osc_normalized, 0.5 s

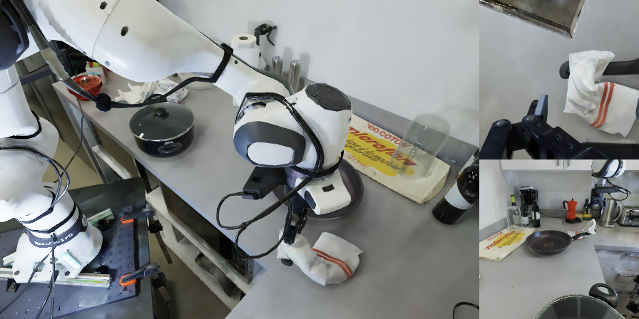R 545 -218 214, -2 0 -100, 65 76 -1, 88. Camera 322 -529 779, 21 69 -70, 96 -29 0

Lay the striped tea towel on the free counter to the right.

[0.001, 0.000, -0.227, 0.000, 0.000, 0.000, -1.00]
